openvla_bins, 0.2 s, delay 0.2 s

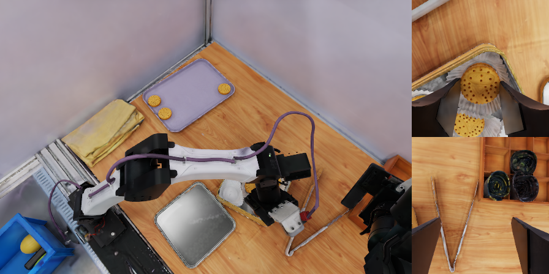R 360 137 479, 62 -24 74, 73 51 -45, 86. L 173 209 695, 28 80 54, -85 46 -24, 47. Camera 764, 0 -43 -90

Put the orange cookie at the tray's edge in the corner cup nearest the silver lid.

128 128 128 128 128 128 255 127 119 110 128 129 127 185
